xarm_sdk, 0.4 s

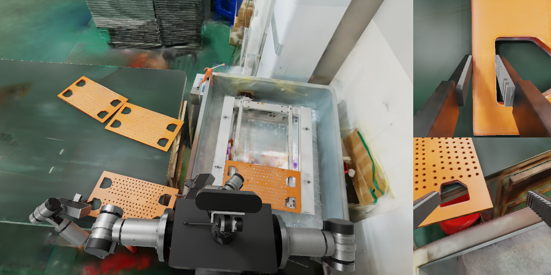R 257 181 112, 26 68 -69, 91 -42 -8, 82. L 191 670 17, 46 -9 -88, -21 -98 0, 22. Camera -111 50 1177, 53 2 -85, 5 -100 1
right.set_servo_cartesian([256.8, 181.2, 112.4, -173.8, -46.2, 60.7])
right.set_gripper_position(757)
left.set_servo_cartesian([190.6, 670.4, 16.7, -179.7, -28.1, -12.0])
left.set_gripper_position(199)

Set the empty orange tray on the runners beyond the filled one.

right.set_servo_cartesian([178.2, 255.9, 84.8, -178.8, -51.7, 75.5])
right.set_gripper_position(751)
left.set_gripper_position(41)
